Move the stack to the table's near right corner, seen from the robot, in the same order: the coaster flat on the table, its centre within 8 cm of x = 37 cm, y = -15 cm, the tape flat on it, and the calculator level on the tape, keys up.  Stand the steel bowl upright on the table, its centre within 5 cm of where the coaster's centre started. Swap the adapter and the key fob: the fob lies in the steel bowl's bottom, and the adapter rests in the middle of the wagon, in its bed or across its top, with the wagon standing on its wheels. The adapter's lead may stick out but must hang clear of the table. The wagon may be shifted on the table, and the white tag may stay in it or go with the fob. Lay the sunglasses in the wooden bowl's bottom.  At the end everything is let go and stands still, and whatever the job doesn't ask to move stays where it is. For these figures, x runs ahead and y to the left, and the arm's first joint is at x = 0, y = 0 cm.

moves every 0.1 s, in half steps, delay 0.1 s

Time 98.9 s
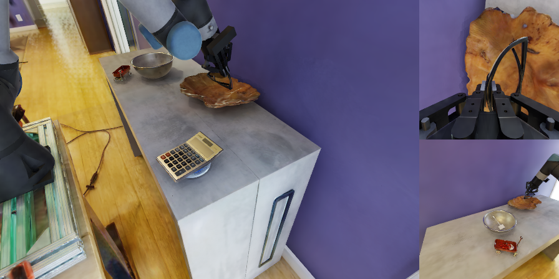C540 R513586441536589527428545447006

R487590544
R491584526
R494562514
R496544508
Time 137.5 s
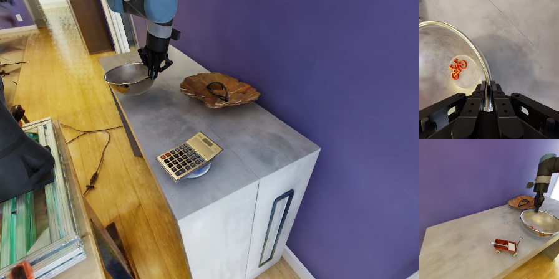C540 R446588444465593511589536471007

R489546462
R493544478
R494540488
R496530492
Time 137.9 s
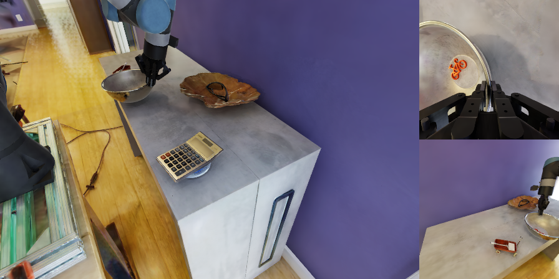C540 R445592440466593512589536471007

R496522494
R496514494
R496510494
R496508494
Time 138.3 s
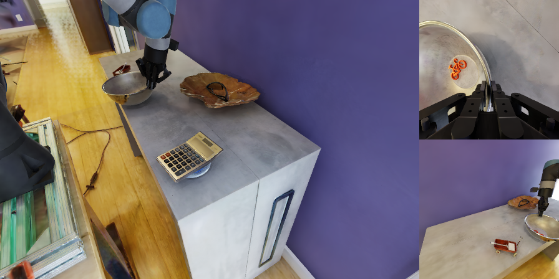C540 R445594440466593512589536471007

R496508494
R496508496
R496506496
R498504498
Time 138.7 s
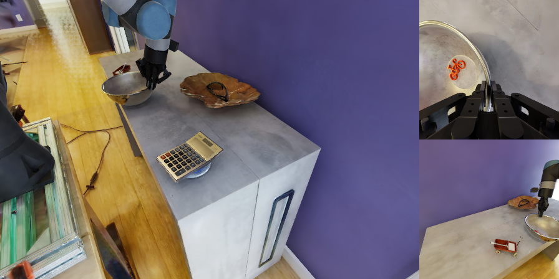C540 R445595440466593512589536471007

R498504498
R498504498
R498504498500500500520
R498502498500500500520
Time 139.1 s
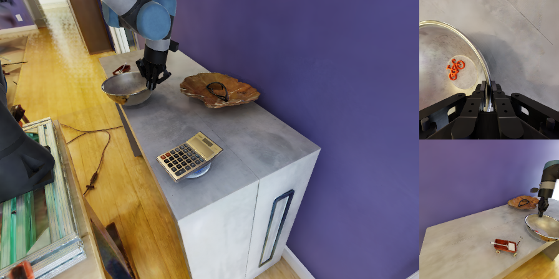C540 R445595440466593511589536471007

R498502498500500500520
R498502498500500500520
R498502498500500500514
hold
